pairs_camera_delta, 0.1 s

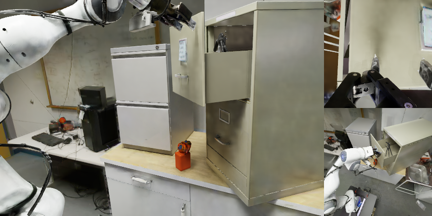R 85 -279 715, 76 30 58, -55 -19 81, 60. Camera 627, -6 -97 -25

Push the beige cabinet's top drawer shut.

position x=+77 y=-11 z=+19 rotation rx=+0.8 ry=-0.6 rz=-3.6 grip=-1
